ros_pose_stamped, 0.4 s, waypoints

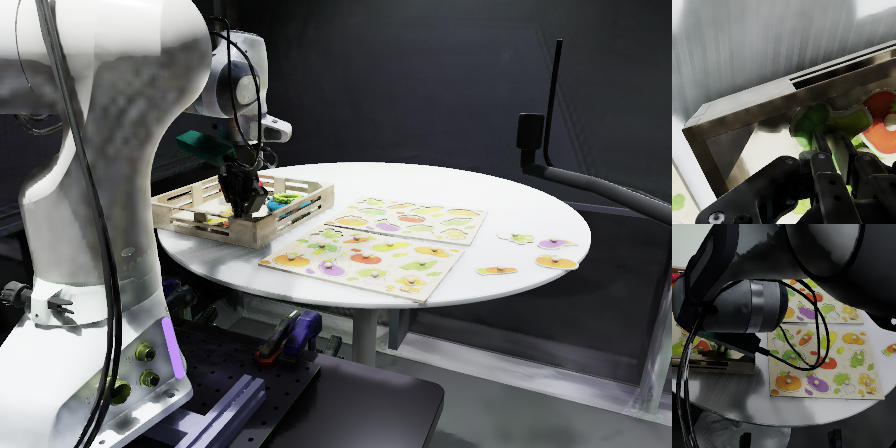R 487 161 27, 2 10 -99, 38 92 10, 12. Camera -346 -408 371, 86 38 -33, 40 -92 0
pose: {position: {x: 0.4873, y: 0.1609, z: 0.0267}, orientation: {x: 0.193, y: 0.980, z: 0.053, w: 0.001}}
gripper: {position: 0.0123}

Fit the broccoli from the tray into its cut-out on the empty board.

pose: {position: {x: 0.5012, y: 0.1498, z: 0.0892}, orientation: {x: 0.093, y: 0.995, z: 0.041, w: 0.001}}
gripper: {position: 0.0001}
